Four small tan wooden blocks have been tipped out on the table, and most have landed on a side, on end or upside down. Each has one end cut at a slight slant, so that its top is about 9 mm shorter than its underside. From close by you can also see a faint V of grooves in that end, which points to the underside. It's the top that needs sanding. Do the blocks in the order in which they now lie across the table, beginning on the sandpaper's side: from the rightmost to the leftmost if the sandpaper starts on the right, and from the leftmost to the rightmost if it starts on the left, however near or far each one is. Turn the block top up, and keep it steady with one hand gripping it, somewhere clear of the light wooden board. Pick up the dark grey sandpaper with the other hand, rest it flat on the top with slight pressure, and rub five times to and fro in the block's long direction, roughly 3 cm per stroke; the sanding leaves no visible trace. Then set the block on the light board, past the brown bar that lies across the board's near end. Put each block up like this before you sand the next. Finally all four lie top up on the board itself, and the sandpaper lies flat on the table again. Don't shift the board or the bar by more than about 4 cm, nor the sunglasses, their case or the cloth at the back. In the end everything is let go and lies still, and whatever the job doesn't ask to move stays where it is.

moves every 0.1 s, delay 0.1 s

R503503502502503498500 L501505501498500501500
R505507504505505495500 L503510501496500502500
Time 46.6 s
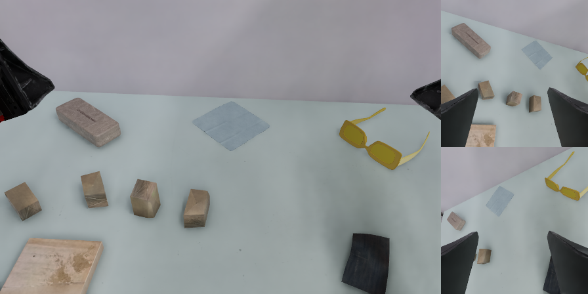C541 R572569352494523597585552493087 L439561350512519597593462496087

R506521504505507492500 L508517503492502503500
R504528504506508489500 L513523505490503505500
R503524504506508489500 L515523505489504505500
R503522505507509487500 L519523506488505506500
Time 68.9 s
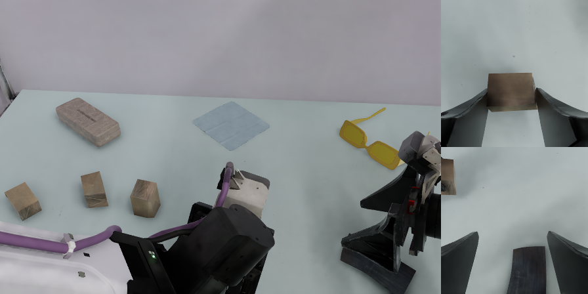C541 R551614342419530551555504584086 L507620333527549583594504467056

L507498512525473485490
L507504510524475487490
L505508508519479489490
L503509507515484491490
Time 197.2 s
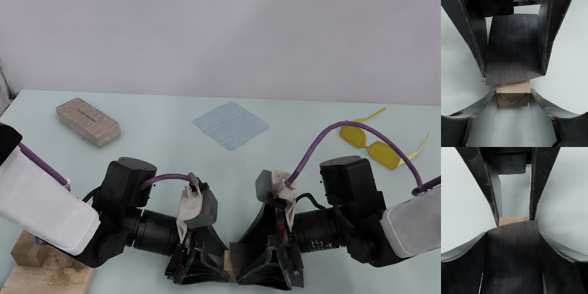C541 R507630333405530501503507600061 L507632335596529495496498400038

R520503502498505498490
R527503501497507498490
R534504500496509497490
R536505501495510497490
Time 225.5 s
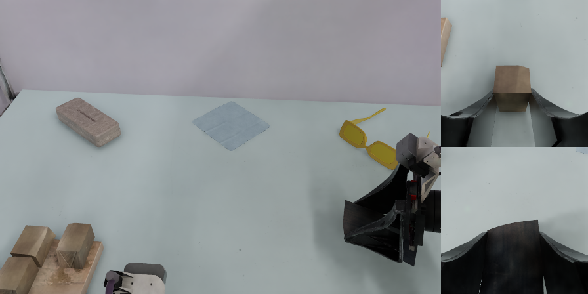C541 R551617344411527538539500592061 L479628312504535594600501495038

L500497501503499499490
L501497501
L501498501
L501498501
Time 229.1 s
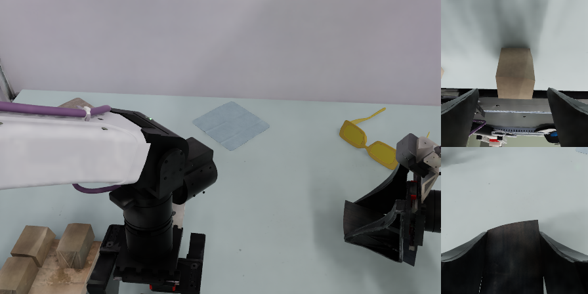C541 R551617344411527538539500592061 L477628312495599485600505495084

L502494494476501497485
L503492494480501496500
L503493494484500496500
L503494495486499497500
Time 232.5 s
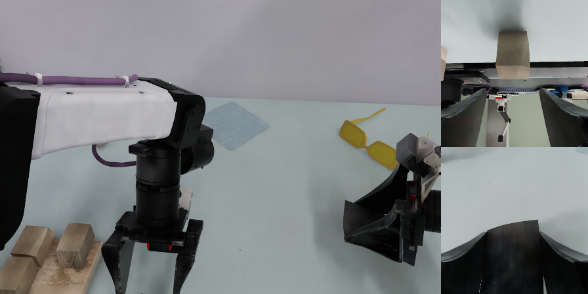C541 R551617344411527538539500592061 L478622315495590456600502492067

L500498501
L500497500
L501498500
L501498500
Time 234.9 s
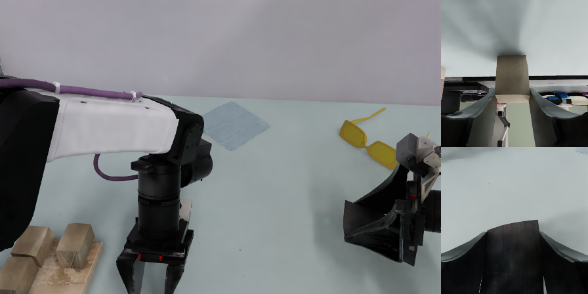C541 R551617344411527538539500592061 L478630316496590457600501492038

L500501501501499500463
L500501501501500500463
hold
hold
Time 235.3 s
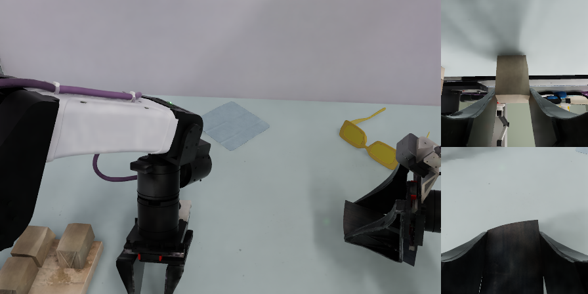C541 R551617344411527538539500592061 L478630316496590456600501493038

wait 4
L498493501501501501490
L495486501501502503490
L496477504507506502490
L498467506513510500490
L501461510519515498490
L506457512524518495490
L510462513525521493490
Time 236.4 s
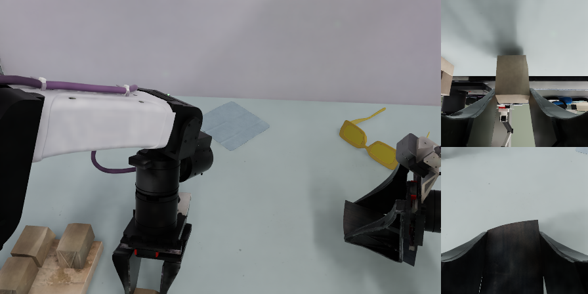C541 R551617344411527538539500592061 L477626317492593465599504488038

L512470514525522492490
L512479515525522492490
L512485514525522492490
L512489513525523491490
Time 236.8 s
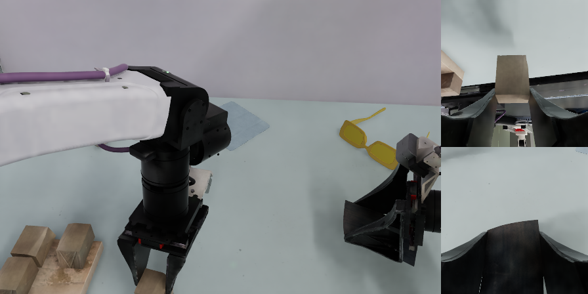C541 R551617344411527538539500592061 L481619320496599486596500471038

L515489515525523490490
L519489519525524488490
L522488521526524487490
L524489522526524485490
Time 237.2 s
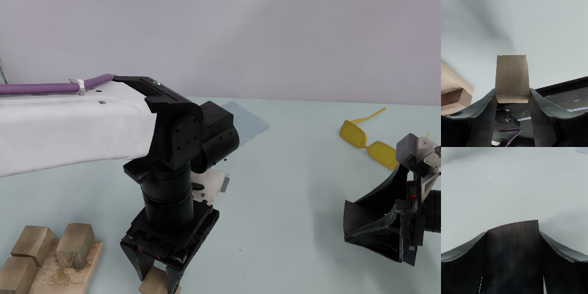C541 R551617344411527538539500592061 L483619321503600504589499454038

L526488522526524484490
L529486524525524483490
L532484525525524482490
L535484525525524480490
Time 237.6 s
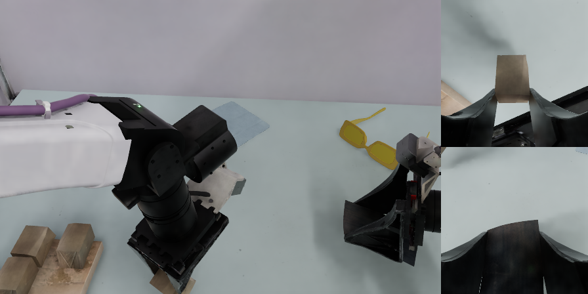C541 R551617344411527538539500592061 L488619324519596521577499436038

L537483524524524479490
L539481523524525477490
L541478523523525476490
L540477521523525475490
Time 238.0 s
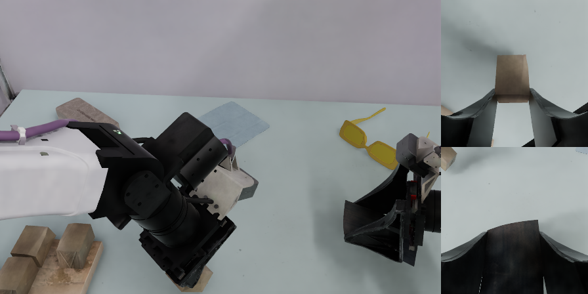C541 R551617344411527538539500592061 L493621327537588528564498423038

L538475521522525474490
R495494501 L536473520522525472490
R490488501 L534471521521525471490
R476487495500497499490 L532469520521524471490
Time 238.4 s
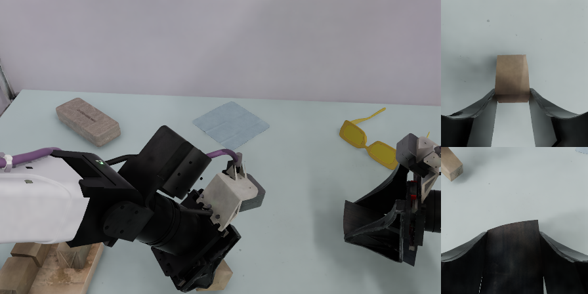C541 R551617344411527538539501592061 L498623328555579528550496413038

R464487490501494499490 L532467518520524472490
R464491490501493499490 L529466515519521476490
R463500488499492499490 L527466513518520476490
R464507489498492498490 L525469511517520476490
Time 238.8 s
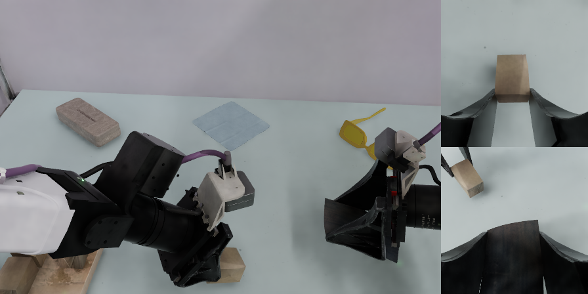C541 R540613341408526530531500595061 L503621330575562523533495406038

R466509489498492498490 L521473509515519478490
R461511490498490498490 L520475509515519478490
R460512493498491498490 L519477508514520477490
R464510497499492498490 L517479507513519479490
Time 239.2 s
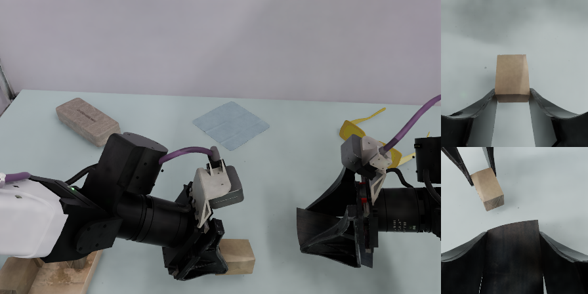C541 R529616336406528518520502598061 L505619331587547516521496402038

R463509496500492498490 L514483507513519478490
R463507496501493499490 L513487507514519478490
R465508496501494499490 L512489505513518479490
R471510497501495499490 L508498504510516483490
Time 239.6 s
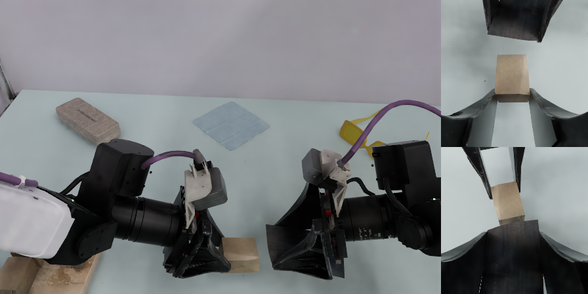C541 R519619332405530509510504599061 L506621332593535508510495401038

R480510502 L507501503508513486490
R485508506502500500490 L505504502506511489490
R487507506 L503505501505508491490
R490507505 L504502502506507493490
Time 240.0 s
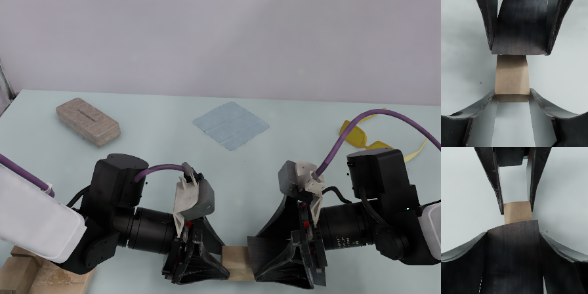C541 R514622330405530504506505600061 L506627333596527500502493400038

R493508505 L505499503507506493490
R495509504 L506498504508505494490
R496509503 L506496504507504494490
R496509501 L504497504507504495490
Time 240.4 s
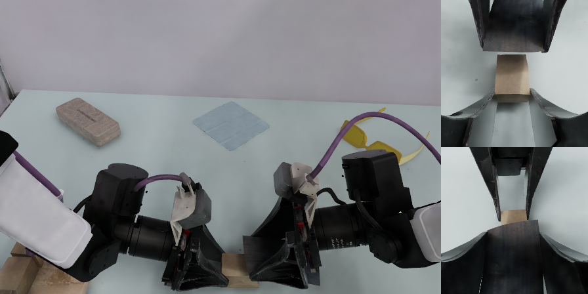C541 R512623331404529505506503600061 L506630332597525498500493400038

R496509500 L504499503506503496490
R497510500 L503500503505503497490
R497510499 L503502502504502497490
R498509498 L502504502503502498490
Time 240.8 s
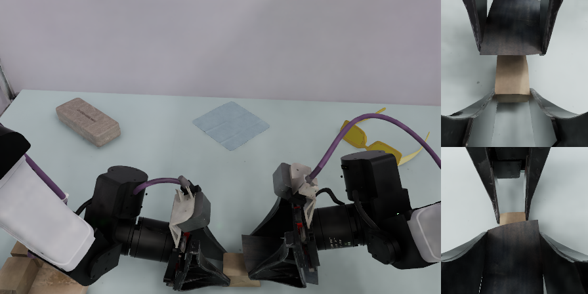C541 R512624332404529505506502600061 L507631333598522498498496400038

R498508498 L502503501503502498490
R498507498 L501502501
R498507498 L500502501
R498507498 L500502501
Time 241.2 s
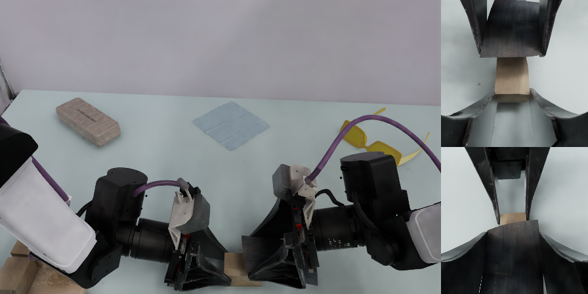C541 R512625332405529505506502600061 L507631333598521497498498400038

R498505499 L500502501
R499502500 L501502501
L500502501
L501502501
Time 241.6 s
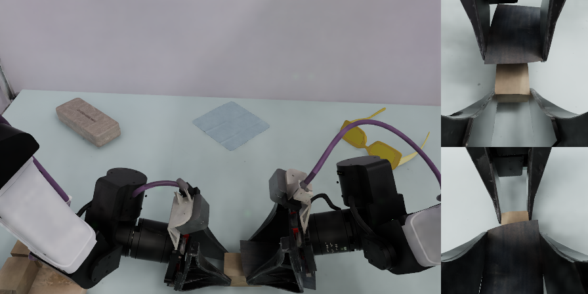C541 R511626332405530506507503600061 L507631333598520497497499400038

L501502501
hold
hold
hold
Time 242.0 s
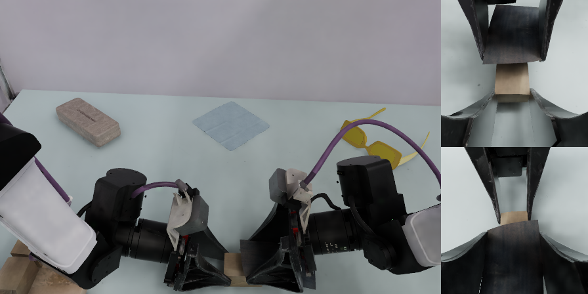C541 R511626332405530506507503600061 L507631333598519496496500400038

hold
hold
hold
hold
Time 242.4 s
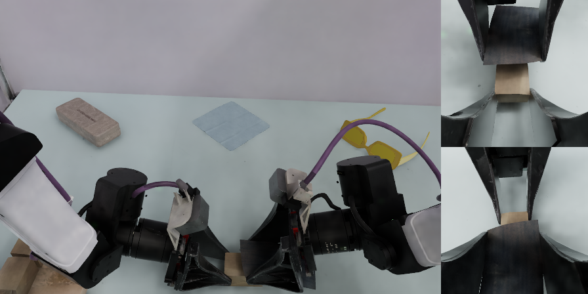C541 R511626332405530506507503600061 L507631333598519496496500400038

R493500501500497500490 L502490502503501498490
R487502501500496500490 L505478503507504495490
R483507502499495499490 L505479503507504495490
R482510504498495499490 L505479503507504495490
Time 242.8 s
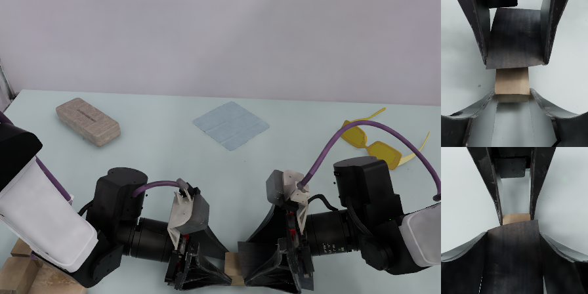C541 R509628331405531503504505600061 L507631333598519496496499400038

R488509506498497499490 L504480502507503495490
R494509506 L504480502507503495490
R504505505498501499490 L504480502507503495490
R511504505498503499490 L504480502507503494490
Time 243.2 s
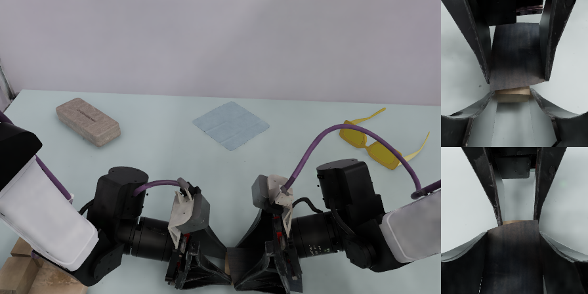C541 R507630331405531500502506600061 L507631333598520496496499400038

R519504505497505499490 L501491500503501497490
R526505504496507498490 L498502498500499500490
R533506503496509498490 L498502498
R535507502495510497490 L498502498
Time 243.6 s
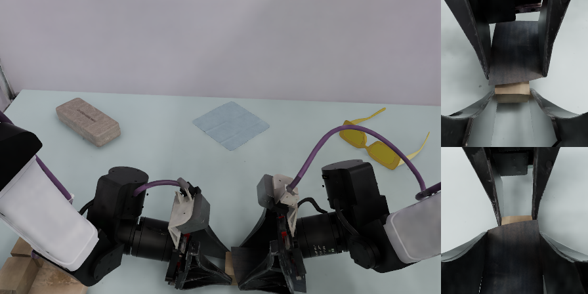C541 R510631332405531503505508600061 L508631333598520496495500400038

R518505501497505497490 L498501498
R501504500499501498490 L498501499
R487503499500496498490 L498502498
R480502501501495499490 L498502499
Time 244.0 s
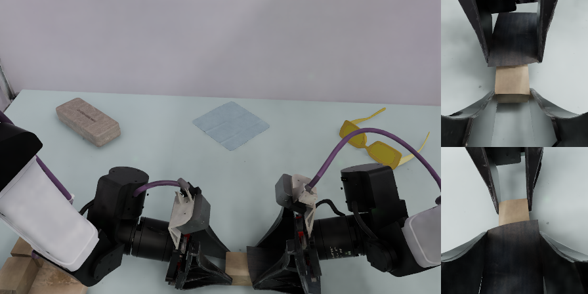C541 R514631332405531506509509599061 L508631333598519495495500400038

R473501501502493499490 L498501499
R472500501502492499490 L499501499
R489501502501497499490
R506503503499502499490
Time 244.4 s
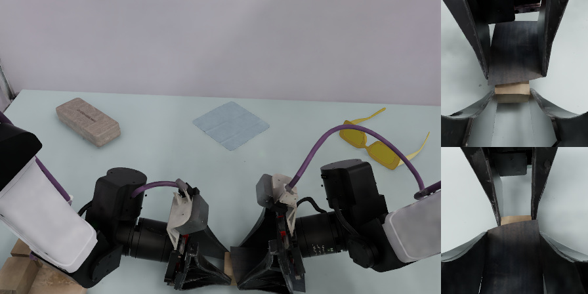C541 R507631331405531500502507600061 L507631333598519496496500400038

R521504504498506498490
R528505503497508498490
R534506503496510497490
R535506503495511497490
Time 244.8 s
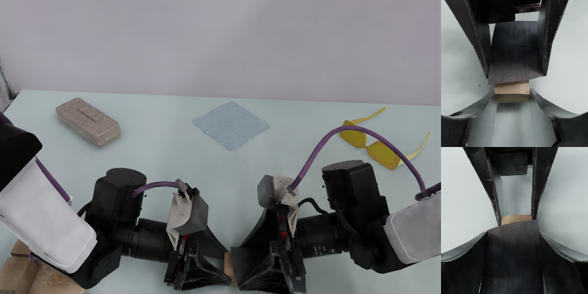C541 R509631331405530502504507600061 L507631333598519496496500400038

R518505501497506497490
R501504500498501498490
R487503500500496498490
R480502501501494498490
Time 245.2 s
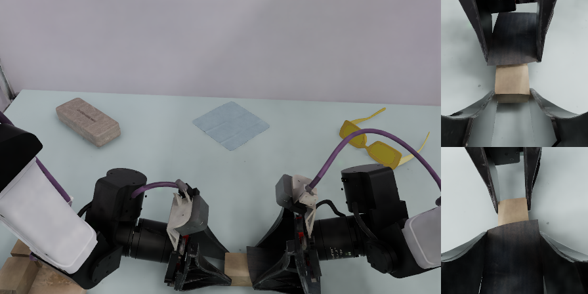C541 R514631332405531506509509599061 L507631333598519496496500400038

R473501501502493499490
R472500501502492499490
R491502502501498499490
R506503504499502499490
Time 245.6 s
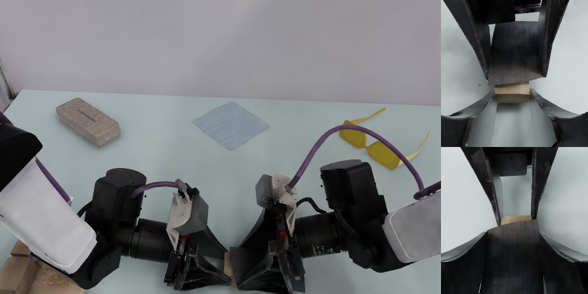C541 R507631331405531499502507600061 L507631333598519496496500400038

R520504504498506498490
R528505503497508498490
R534506503496510497490
R536506503495511497490
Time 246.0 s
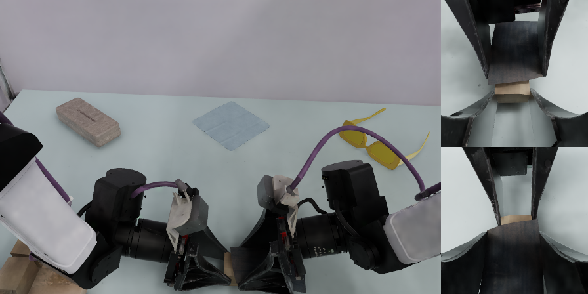C541 R509631331405530502504507600061 L507631333598519496496500400038

R518505501497505497490
R501504500498500498490
R486502499500496498490
R479501500501494498490
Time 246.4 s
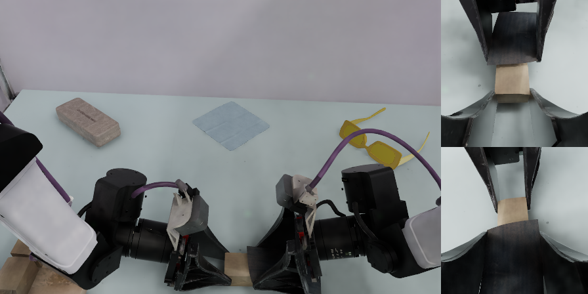C541 R514631332405531506509509599061 L507631333598519496496500400038

R473500501502493499490
R473500502503493500490
R491501504501498499490
R506502504500502499490
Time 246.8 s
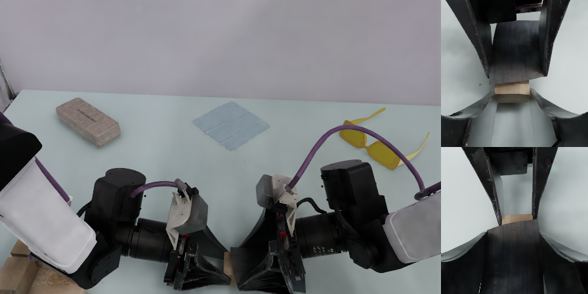C541 R507631331405531500503508600061 L507631333598519497497500400038

R517503503498505498490
R525504503498507498490
R531505502496509498490
R535506503496510497490
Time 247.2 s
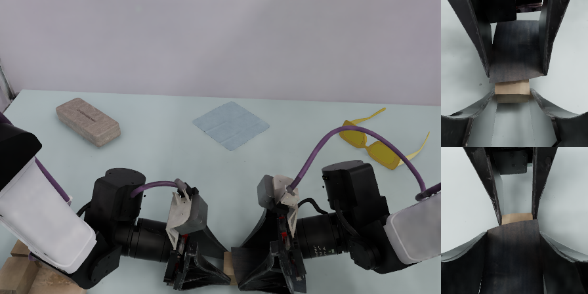C541 R510631331405531502505508600061 L507631333598519497497500400038

R518504502497505498490
R501503501499500498490
R486502499500496498490
R479501500501494499490
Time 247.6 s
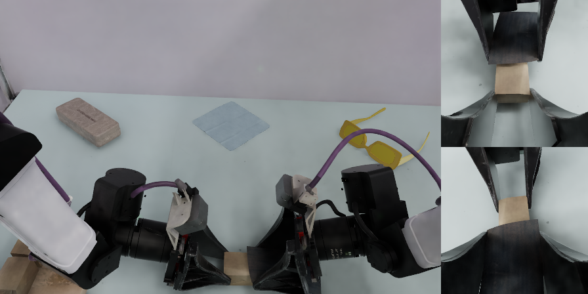C541 R514631332405531506509510599061 L507631333598519497497500400038

R473500501502493499490
R473500502503493500490
R490501503501497499490
R506502504500502499490
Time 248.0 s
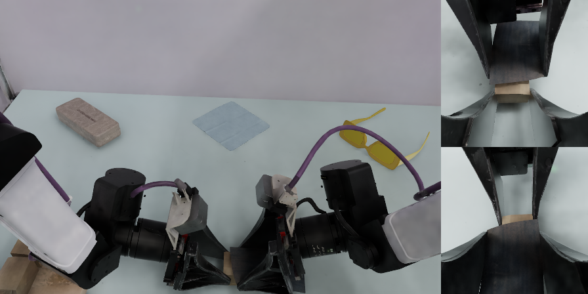C541 R507631331405531500502507600061 L507631333598519497497500400038

R519503504498505498490
R526504503497507498490
R533505503496509497490
R535506503496510497490
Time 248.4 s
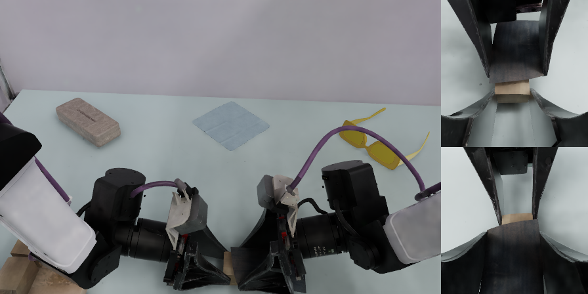C541 R509631331405530502504508600061 L507631333598519497497500400038

R518504501497505497490
R500503500499500498490
R486502499501496498490
R479500501502495499490
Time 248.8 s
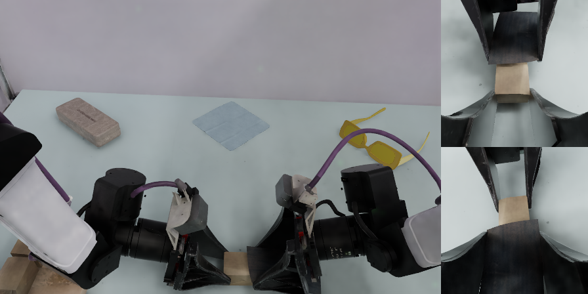C541 R514631332405531506509510599061 L507631333598519497497500400038

R473500501502493499490
R472500502503493500490
R493496504502498500490
R511492504502503500490
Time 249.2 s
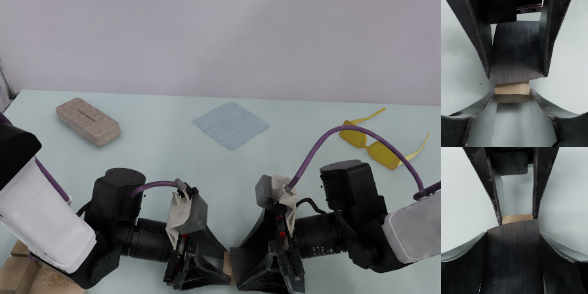C541 R507631331405531500502507600061 L507631333598519497497500400038

R525481503504507501490 L500500500500500500525
R533469502507509502490 L500500500500500500525
R533463504509510503490 L500500500500500500524
R529467509508510502490 L504497501501501505500
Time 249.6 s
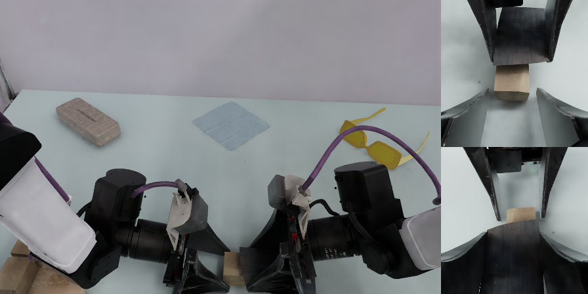C541 R513627330405530505507505600061 L506632333598521497498498400060

R526479510504511501490 L507495501502501511500
R534493514500515500490 L511493502503501517500
R542500517498519500490 L512491501503501520500
R540500519499519500490 L509494500502501518500
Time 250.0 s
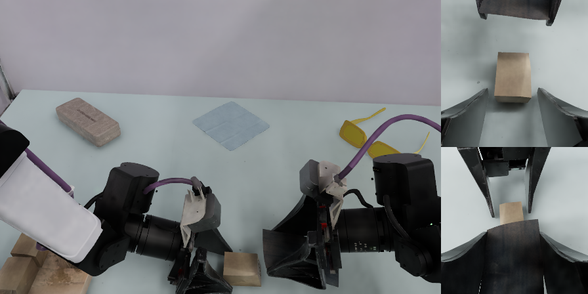C541 R523621332406529519520502598061 L510632333594533497497498400061

R541497522502520501490 L505499499501500520500
R540495523503520501490 L503501499500500521500
R539495522503519501490 L504498499501500519500
R537495522503518501490 L506492500503501516500
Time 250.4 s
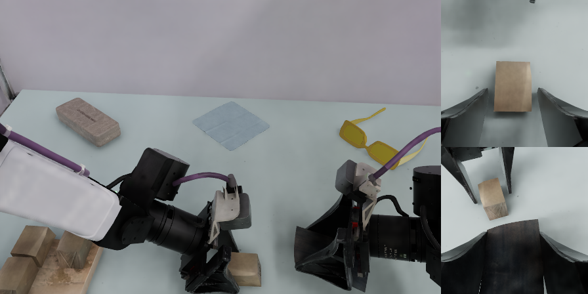C541 R533623336410529534536504593061 L511633333587549496497496400061

R532495520504516501490 L504492500503500514500
R529496518504514501490 L504491501503500512500
R526496516503512501490 L505490503503500510500
R523496515503511501490 L505489503503501508500
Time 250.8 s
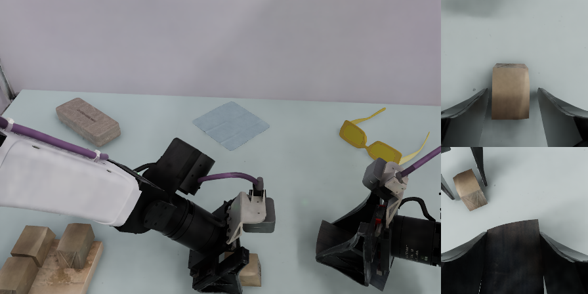C541 R542624340416528547549504587061 L513634332578563496498496400061

R517497511503508500490 L504491503503501505500
R515499509502507500490 L505492502503501505500
R513500508501506500490 L506494502502501505500
R515501509501507500490 L508492503502501506500
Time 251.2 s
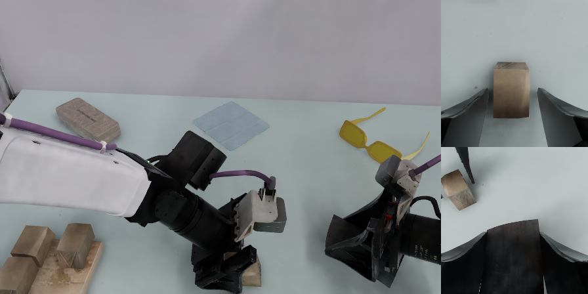C541 R546623342419527552555503584061 L512633333572569496498497400061

R515503508501507500490 L510493503503502506500
R515504508500507500490 L508497502502501507500
R514504507500507500490 L506501500501501506500
R511502507500506500490 L504502500500501504500
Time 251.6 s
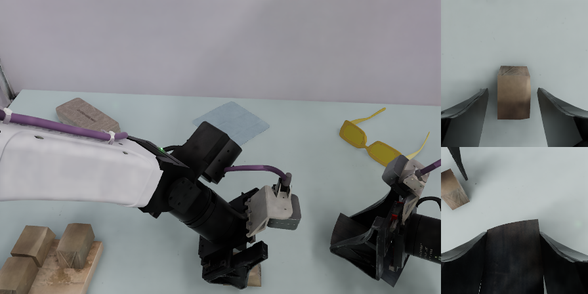C541 R549624343421527556558502581061 L514631333567574498498499400061

R509501505501504500490 L504501501
R507501505501503500490 L505500503
R507502504501503500490 L506499503
R507502503 L507498503
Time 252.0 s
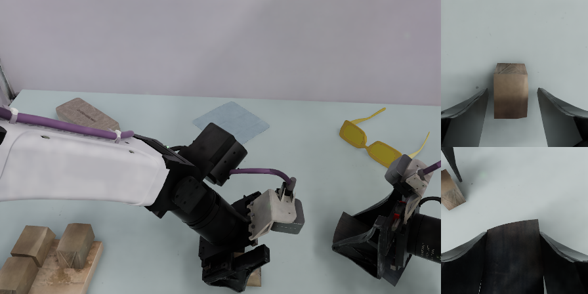C541 R550624344422526557560502580061 L514632333564577497498498400061

R507502503 L507498503
R506501503 L506497503
R503500503 L505498502
L504498501
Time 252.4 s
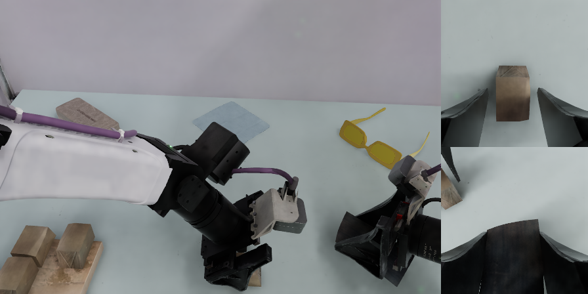C541 R551624344423526559561502579061 L514632333564576497497498400061

L503498501
L503498501
L502499501
hold
